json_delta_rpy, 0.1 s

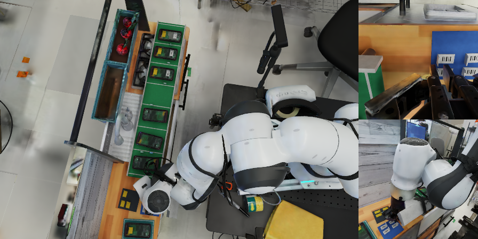R 572 246 35, 17 1 -99, -7 100 0, 15. Camera 455 201 1291, 5 -24 -97, -98 -19 0

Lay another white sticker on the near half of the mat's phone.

{"arm": {"position": {"x": -1.5, "y": -0.1, "z": -3.2}, "rotation": {"roll": -0.1, "pitch": -0.2, "yaw": -0.2}, "grip": 0.16}}
